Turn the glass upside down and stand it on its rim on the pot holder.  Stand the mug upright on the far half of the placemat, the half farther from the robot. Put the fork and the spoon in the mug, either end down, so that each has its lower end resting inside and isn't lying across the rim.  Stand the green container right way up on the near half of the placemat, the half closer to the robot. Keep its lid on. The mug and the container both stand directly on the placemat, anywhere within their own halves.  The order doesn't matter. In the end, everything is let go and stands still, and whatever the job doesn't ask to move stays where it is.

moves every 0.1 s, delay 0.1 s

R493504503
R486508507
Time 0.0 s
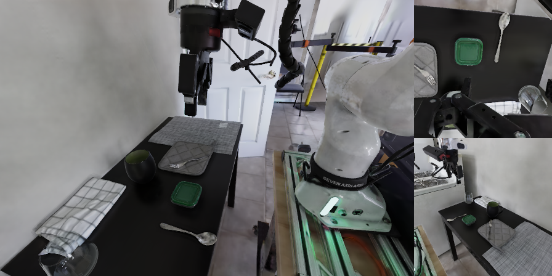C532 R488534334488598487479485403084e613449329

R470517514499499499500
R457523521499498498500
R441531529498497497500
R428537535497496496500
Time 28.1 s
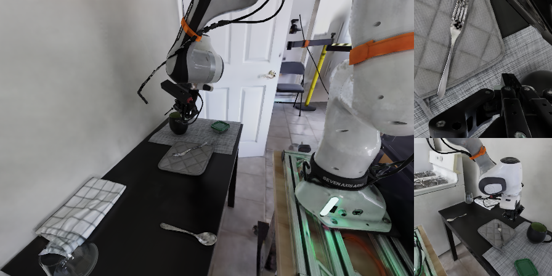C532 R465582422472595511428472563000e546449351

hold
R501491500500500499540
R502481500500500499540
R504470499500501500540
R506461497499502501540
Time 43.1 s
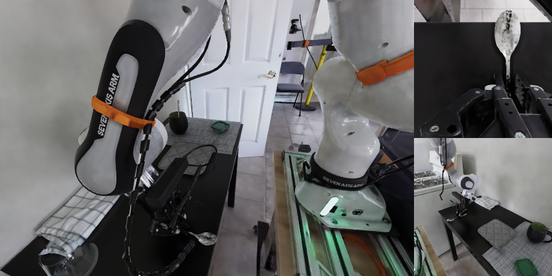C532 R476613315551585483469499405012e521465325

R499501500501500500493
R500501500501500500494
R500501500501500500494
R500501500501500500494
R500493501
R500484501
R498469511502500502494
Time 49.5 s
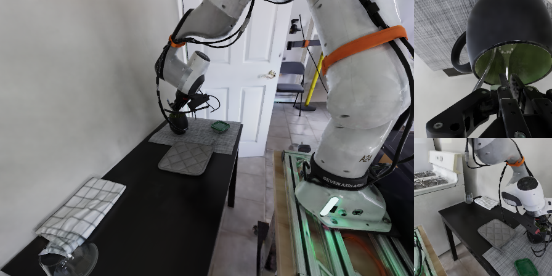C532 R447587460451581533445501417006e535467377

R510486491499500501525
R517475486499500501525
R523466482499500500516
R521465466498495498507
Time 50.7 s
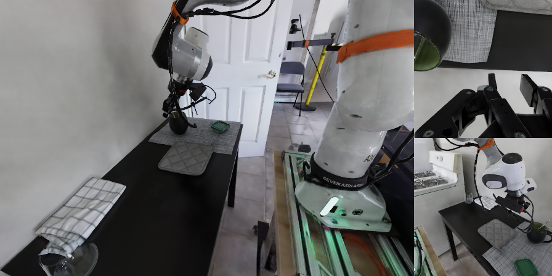C532 R446572416453588506484498401031e548450355

R486492412497469498500
R485492413497469500500
R484492413497468501500
R483493413497468504500
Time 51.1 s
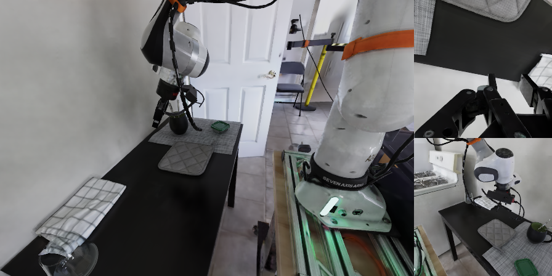C532 R441570392455589490510493401031e550447350

R482493414496469506500
R481494413495470508500
R480496413495470509500
R478499414495470511500
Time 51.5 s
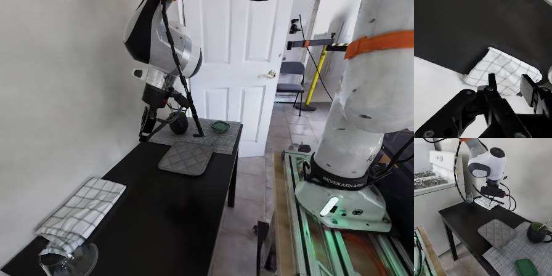C532 R437569366458586472540489409031e551446346

R476502414494471512500
R473507415493472514500
R470511415492472515500
R467515420492474516500
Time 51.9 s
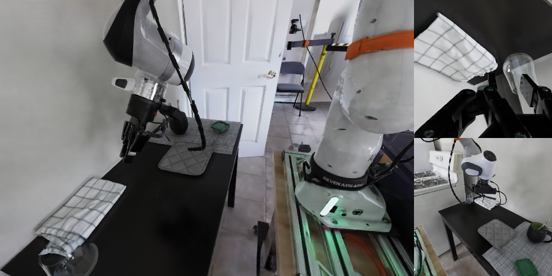C532 R434570336462580453568490428031e547447344

R466518424492476516500
R467518435493480515500
R469517444493483514500
R471513458494488512500
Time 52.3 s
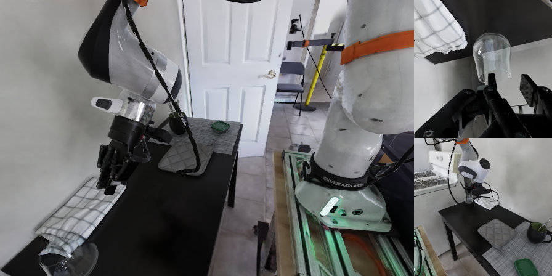C532 R430575317465574442582494444031e540451345

R474509468494491510500
R477505480495495508500
R480501489496498506500
R482499493497499505500
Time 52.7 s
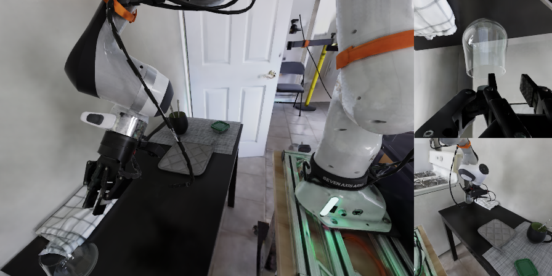C532 R427578308467570436588498452031e535454346

R484497495497500504500
R485497495498500504500
R486497495498500504500
R488499496498500503500
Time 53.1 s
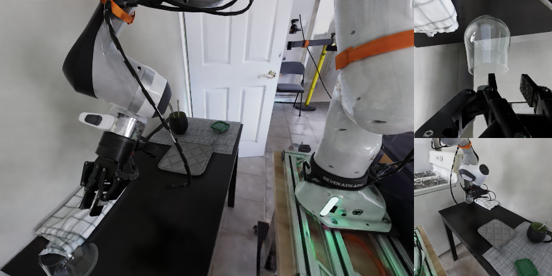C532 R425577307466568435588499452031e533455347

R491501498
R495502500
R498501501
hold
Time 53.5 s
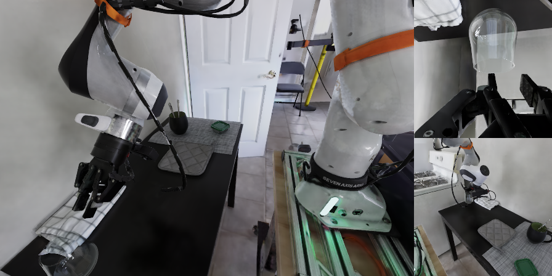C532 R423578306465567434588500453031e532456347

hold
R501498501
R501499501
R501499501
R502499501
R501499501
R502499501
R502499501
R502499501501500500540
R502499501501500500540
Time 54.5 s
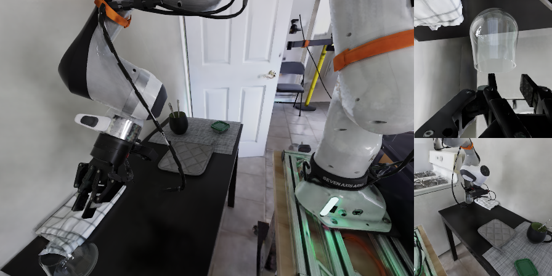C532 R422578306465566434588500452033e532456348

R496506496501500500540
R491514490501500500540
R485524481500500500533
R478534473500500500524
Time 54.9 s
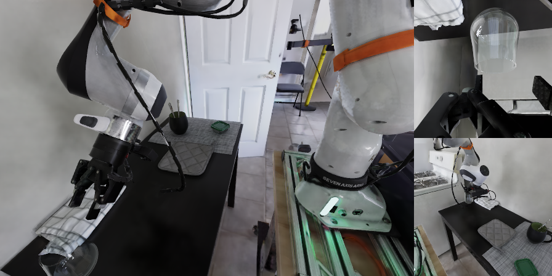C532 R422579305464567435588501452068e530458348

R477536472499500500515
R477535474499500500507
R479530479
R480525483
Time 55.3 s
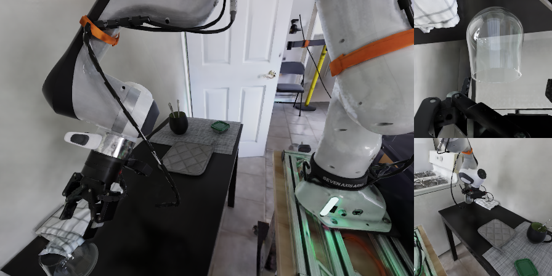C532 R418586298465567435588500453084e524463348

R482522485
R484520485
R487516488
R489513491
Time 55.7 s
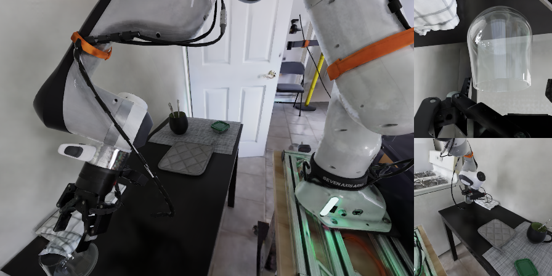C532 R416590295465567434588499452084e520466348

R491510495
R492509497
R494508497
R494508497
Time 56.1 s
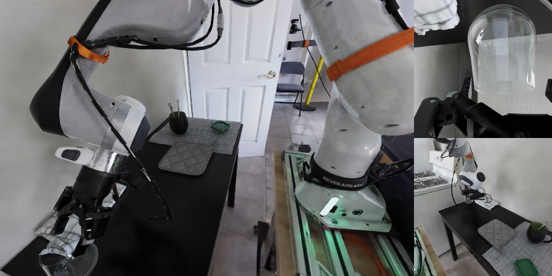C532 R415591294465566434588500452084e518468348

R495508497
R496507498
R498505500
R499502501
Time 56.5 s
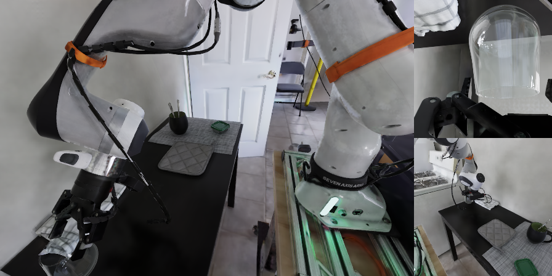C532 R413593293464566434588500452084e517469348

hold
R500498501
R501498500
R502498500
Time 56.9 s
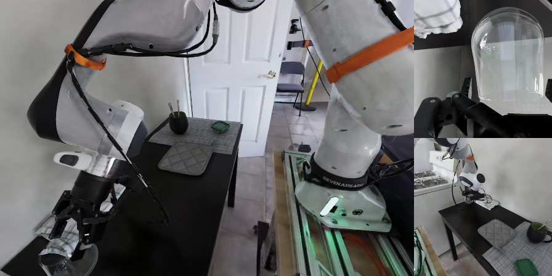C532 R413593293464566434588500452084e517470347

R502498500
R502498500
R502498500
R502498500
R502498500
R502498500500500500460
R502499500500500500460
R502499500500500500460
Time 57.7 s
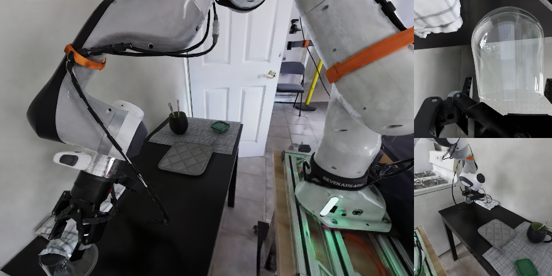C532 R413593293464566434588500452078e517470347

R502499500501500500460
R502491501501500500460
R502483501501500500460
R507474510505500498490
